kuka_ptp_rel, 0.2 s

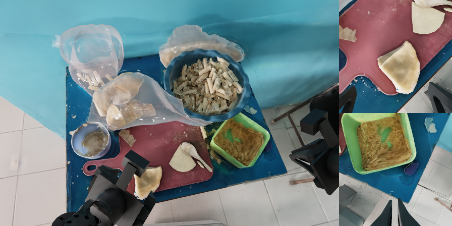R joints -41 -78 83 129 -83 -37 -28, 368 -234 135, 33 23 -92, 56 -83 -1, 7. L joints -32 -5 -2 -128 -56 47 61, 329 135 85, 42 -27 -87, -57 -82 -2, 88. Camera 287 66 581, 40 -4 -91, -4 -100 3

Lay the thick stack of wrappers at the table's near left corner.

R: PTP_REL {A1 0.03, A2 -1.52, A3 -0.04, A4 0.71, A5 0.30, A6 0.16, A7 0.72}
R: GRIP(7.1)
L: PTP_REL {A1 -0.10, A2 -0.60, A3 -0.51, A4 0.36, A5 -0.42, A6 -0.15, A7 -0.72}
L: GRIP(88.5)
